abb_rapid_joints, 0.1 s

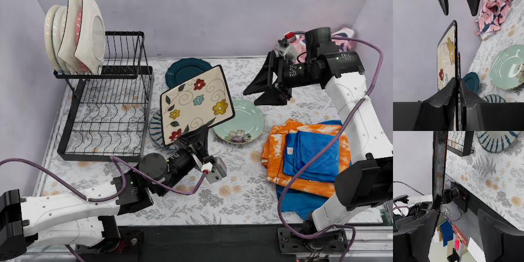R joints 7 92 99 -63 -52 28, 307 -116 329, 24 82 -52, 8 -55 -83, 57. L joints -69 58 35 27 -22 56, 214 11 309, 70 -71 7, -38 -45 -81, 4. Camera -185 18 964, 52 2 -86, 0 -100 -2
T_ROB_R: MoveAbsJ [7.4,92.0,98.9,-63.1,-52.2,28.4], vmax, fine, tool0;
T_ROB_R: g_MoveTo 57.0;
T_ROB_L: MoveAbsJ [-68.8,58.3,35.5,26.7,-22.3,55.6], vmax, fine, tool0;
T_ROB_L: g_MoveTo 4.4;

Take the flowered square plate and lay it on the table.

T_ROB_R: MoveAbsJ [8.7,91.5,99.3,-61.4,-49.5,30.0], vmax, fine, tool0;
T_ROB_R: g_MoveTo 57.8;
T_ROB_L: MoveAbsJ [-69.9,61.9,33.9,28.5,-24.1,62.3], vmax, fine, tool0;
T_ROB_L: g_MoveTo 0.0;
